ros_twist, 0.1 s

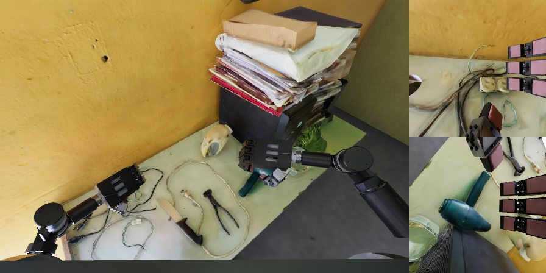R 542 -217 189, -44 60 -67, 89 38 -25, 47, tips -24 92 160, -29 137 165, -33 161 143, -31 181 117. L 530 366 54, 2 -45 -89, -100 -7 1, 65, tips -24 -97 159, -19 -162 173, -25 -186 150, -23 -205 123. Base. Camera 110 -1 901, 67 0 -75, 0 -100 0

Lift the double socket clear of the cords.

right_twist: {linear: {x: 0.000, y: 0.000, z: 0.000}, angular: {x: 0.00, y: 0.00, z: 0.00}}
right_gripper: {position: 0.046}
right_thumb: {thumb_x: 0.000, thumb_y: 0.000, thumb_z: 0.000}
right_index: {index_x: 0.000, index_y: 0.000, index_z: 0.000}
right_middle: {middle_x: 0.000, middle_y: 0.000, middle_z: 0.000}
right_ring: {ring_x: 0.000, ring_y: 0.000, ring_z: 0.000}
left_twist: {linear: {x: 0.030, y: -0.042, z: -0.002}, angular: {x: 0.00, y: 0.00, z: 0.00}}
left_gripper: {position: 0.065}
left_thumb: {thumb_x: 0.000, thumb_y: 0.000, thumb_z: 0.000}
left_index: {index_x: 0.000, index_y: 0.000, index_z: 0.000}
left_middle: {middle_x: 0.000, middle_y: 0.000, middle_z: 0.000}
left_ring: {ring_x: 0.000, ring_y: 0.000, ring_z: 0.000}
cmd_vel: {linear: {x: 0.000, y: 0.000}, angular: {z: 0.00}}
